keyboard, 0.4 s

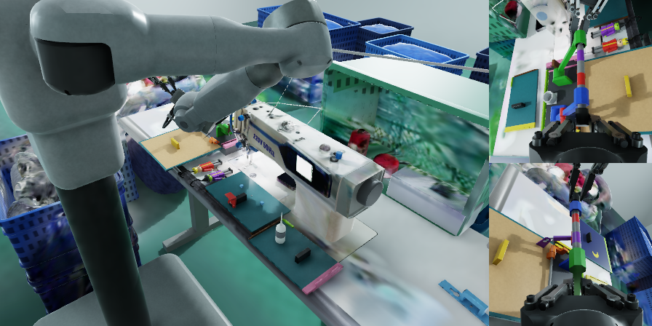R -127 560 1066, -3 50 87, 56 -71 43, 12. L -245 534 1183, 57 80 -19, -74 40 -55, 20. Camera 711, 0 58 82, 100 0 0

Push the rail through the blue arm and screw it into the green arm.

R> x7 L> f2 i9 l12 x7
